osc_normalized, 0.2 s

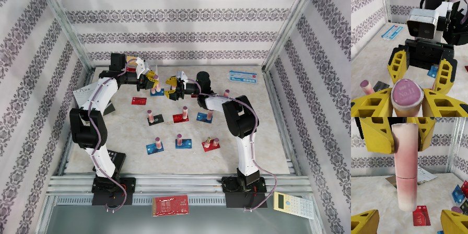R 428 54 197, 10 99 -1, 100 -10 -1, 58. L 428 104 258, 20 -92 -33, -98 -21 -1, 24. Camera -174 0 957, 50 1 -87, 0 -100 -2

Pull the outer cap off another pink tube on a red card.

[-0.002, 0.003, 0.000, 0.000, 0.000, 0.000, -0.25, -0.001, 0.003, 0.005, 0.000, 0.000, 0.000, 1.00]
